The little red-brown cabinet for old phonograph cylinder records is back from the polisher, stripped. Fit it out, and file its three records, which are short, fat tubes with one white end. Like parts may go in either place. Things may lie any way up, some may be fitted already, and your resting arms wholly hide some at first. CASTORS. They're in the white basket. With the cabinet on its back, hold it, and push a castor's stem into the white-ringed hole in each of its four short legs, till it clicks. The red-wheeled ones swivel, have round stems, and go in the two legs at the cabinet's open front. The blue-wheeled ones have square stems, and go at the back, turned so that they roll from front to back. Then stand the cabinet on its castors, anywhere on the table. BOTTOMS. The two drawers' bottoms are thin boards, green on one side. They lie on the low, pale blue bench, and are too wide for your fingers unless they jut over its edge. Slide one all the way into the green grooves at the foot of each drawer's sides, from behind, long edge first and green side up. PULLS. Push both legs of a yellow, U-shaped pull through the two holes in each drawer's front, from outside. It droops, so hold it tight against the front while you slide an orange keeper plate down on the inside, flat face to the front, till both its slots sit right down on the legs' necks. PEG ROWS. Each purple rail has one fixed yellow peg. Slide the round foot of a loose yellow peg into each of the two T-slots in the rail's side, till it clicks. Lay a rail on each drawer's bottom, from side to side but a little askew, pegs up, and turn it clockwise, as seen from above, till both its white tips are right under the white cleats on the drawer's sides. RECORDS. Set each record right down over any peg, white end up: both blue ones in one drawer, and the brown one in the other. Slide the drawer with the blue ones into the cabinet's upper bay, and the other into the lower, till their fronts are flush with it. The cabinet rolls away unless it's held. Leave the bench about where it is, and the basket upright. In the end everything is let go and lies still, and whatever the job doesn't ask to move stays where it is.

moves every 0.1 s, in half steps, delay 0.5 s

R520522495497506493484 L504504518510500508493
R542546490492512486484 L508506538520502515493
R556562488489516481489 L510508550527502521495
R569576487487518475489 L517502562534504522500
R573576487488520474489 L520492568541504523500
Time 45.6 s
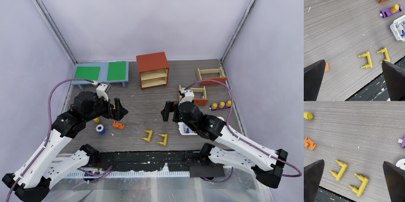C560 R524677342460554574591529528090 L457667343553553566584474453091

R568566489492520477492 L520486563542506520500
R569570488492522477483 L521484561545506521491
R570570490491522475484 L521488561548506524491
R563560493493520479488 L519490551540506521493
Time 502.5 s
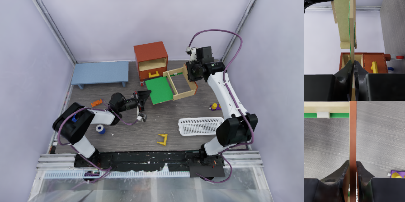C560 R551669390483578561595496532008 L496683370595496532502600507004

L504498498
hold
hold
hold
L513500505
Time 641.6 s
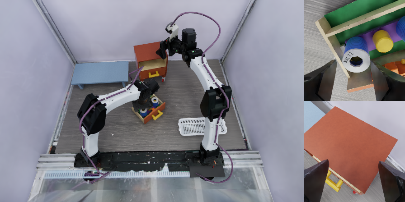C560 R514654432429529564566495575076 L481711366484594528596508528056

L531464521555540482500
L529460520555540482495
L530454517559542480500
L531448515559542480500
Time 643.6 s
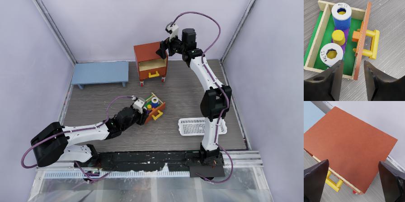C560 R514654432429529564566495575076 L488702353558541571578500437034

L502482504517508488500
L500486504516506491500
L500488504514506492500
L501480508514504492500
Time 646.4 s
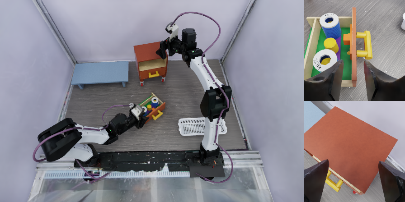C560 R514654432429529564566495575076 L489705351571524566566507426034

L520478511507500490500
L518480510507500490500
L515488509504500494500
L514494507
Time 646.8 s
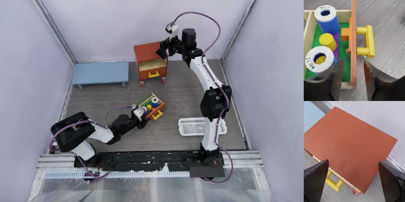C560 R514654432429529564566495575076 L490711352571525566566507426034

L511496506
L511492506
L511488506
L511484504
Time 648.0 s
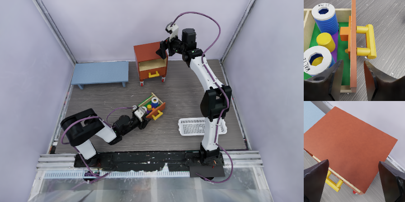C560 R514654432429529564566495575076 L491714353571523566567507426034

L503494503
L503496501
hold
hold
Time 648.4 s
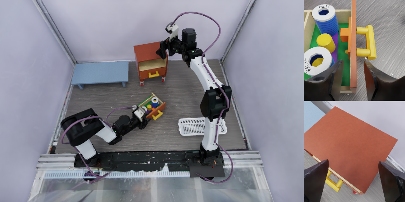C560 R514654432429529564566495575076 L492713353571522566567507426034

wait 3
L498500501498500501466
L498500501498500501466
L498500501498500501478
L498500501498500501493
L498500501498500501493
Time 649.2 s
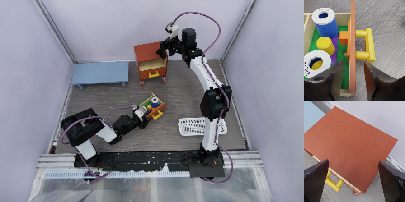C560 R514654432429529564566495575076 L492713353572521566566507426034

L500500500498500501493
R500510471493502494470
R503520444485504487470
R504528417478506481478
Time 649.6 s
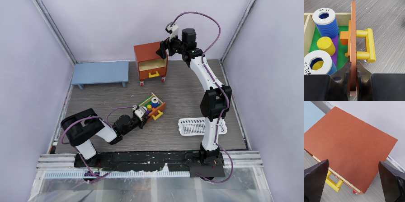C560 R514654432429529564566495575076 L492712353572521567567507426008

R504514432484506485500
R493522426484504483486
R490540424478506481486
R490562415470508476490
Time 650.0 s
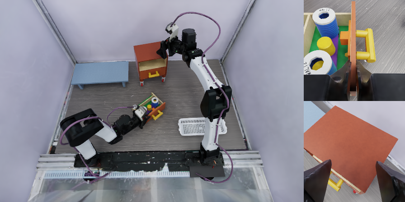C560 R514655431430531564566496575057 L492712353571522566567507426008

R477574420469508475500
R468578429471508474500
R465576443476508476500
R462584449474508477500
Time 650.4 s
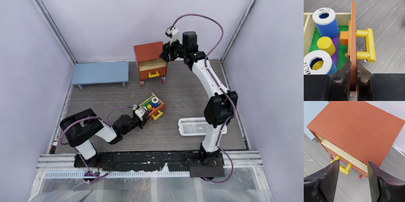C560 R515655420434539564568496573037 L492712353571522566567507426008

R461586454473510479500
R460584459473512479500
R455594459471512480500
R453606460468510477500
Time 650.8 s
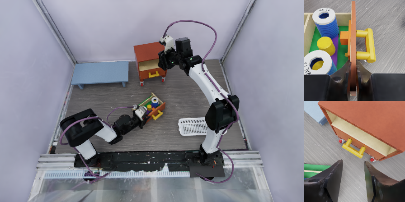C560 R511662409440553560570497572032 L492712353571522566567507426008

R454616462468510477500
R454618462467510475500
R453610460469510475500
R453600460470510476500
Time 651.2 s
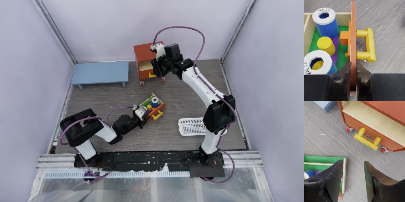C560 R504669402447562557571496571032 L492712353571522566567507426008

R450594461472508477500
R448590462475508478500
R458574471478506481500
R468568477481506482500
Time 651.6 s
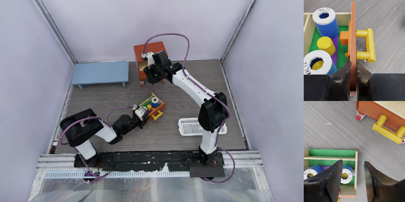C560 R497681396454574550572498570032 L492712353571522566567507426008

R475562483482504484500
R481564491484504483500
R481570493481502482500
R484576494480502480500
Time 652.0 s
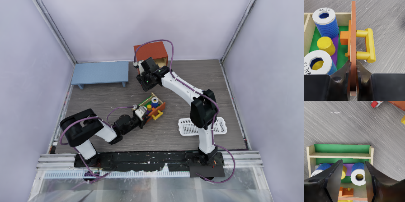C560 R488692391462582542572499569032 L492712353571522566567507426008

R489578496478500479500
R490576498478502481500
R489572500480502480500
R489568500482502484500
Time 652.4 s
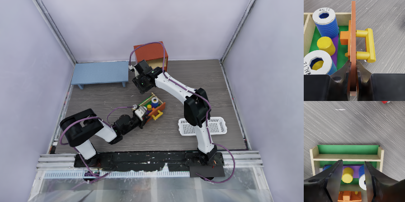C560 R484697390466586537573499569032 L492712353571522566567507426008

R489562500485502487500
R496562495485502487500
R499558492488502488500
R499560492488502488500
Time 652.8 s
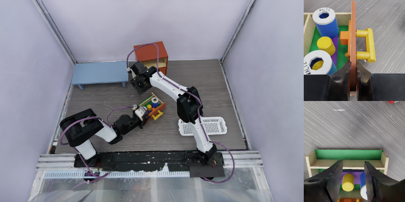C560 R481704392471590532573499569032 L492712353571522566567507426008

R500560489488502488500
R497560493489502490500
R499562492489502490500
R499560492491500491500
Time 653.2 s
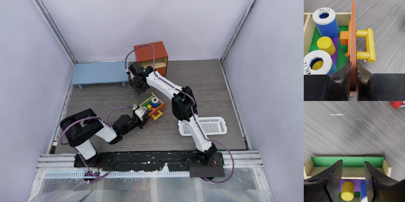C560 R479710394474592528573499569032 L492712353571522566567507426008

R500556491492502493500
R499554492495502494500
R499558492496500495500
R501558488495500494500
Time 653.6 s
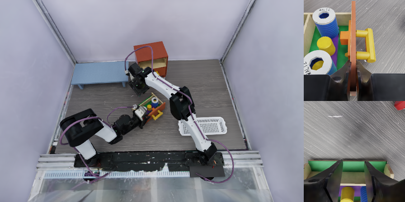C560 R479714395476593526573500569032 L492712353571522566567507426008

R503552488493502494500
R501544488495502494500
R502544486493500494500
R506544484492500493500
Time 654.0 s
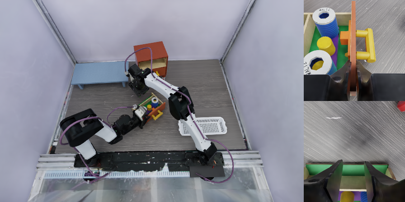C560 R479717395476594526573500569032 L492712353571522566567507426008

R506540484492502493500
R503534488495502494500
R501532488495502494500
R503532488495500494500
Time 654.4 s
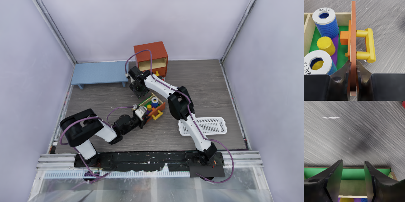C560 R479721395477594525573500569032 L492712353571522566567507426008

R503530488495500494500
R501528488495500494500
R501526488496500495500
R500522491496500495500
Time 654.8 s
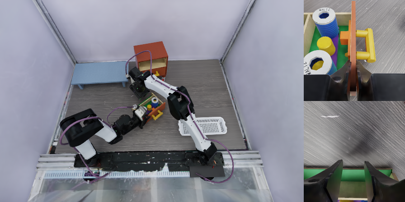C560 R479722394477594525573500569032 L492712353571522566567507426008

R501514493
R501504497
R501498502
R501494502
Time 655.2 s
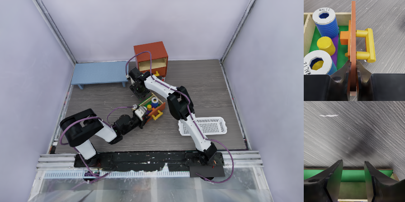C560 R480723394478595524573499568032 L492712353571522566567507426008

R501494502
R501494502
R501494502
R501494502
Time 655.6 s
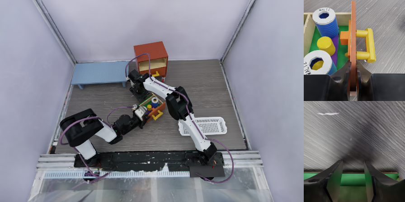C560 R479726393480595522573499569032 L492712353571522566567507426008

R501494502
R499494503
R499494503
R502494499
R505496496
R507498492
R510498489
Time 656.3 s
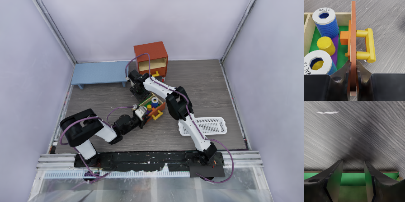C560 R480726392480596522573499569032 L492712353571522566567507426008

R511496486
R514496483
R517498479
R517498479
R513498481
R512498483
R512498483
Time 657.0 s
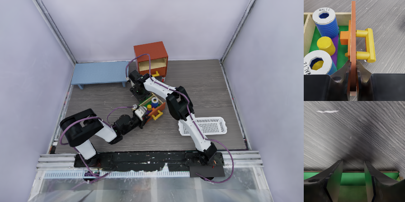C560 R480727392480595523573499569032 L492712353571522566567507426008

R512498483
R512498483
R512498483
R509498485
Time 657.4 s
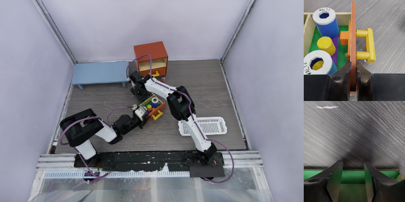C560 R481727391479595524573499568032 L492712353571522566567507426008

R508498488
R506498489
R504498489
R504498489
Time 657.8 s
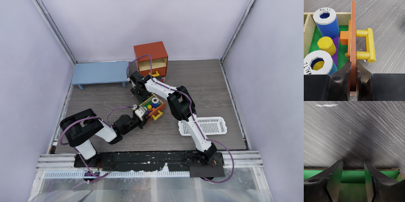C560 R481727391479595524573499568032 L493712353572522566567506426008

R504498489
R505498491
R503498492
R502500495 L497500503
R500502496 L497500503
R501502497 L495500504
R500496500 L495500504
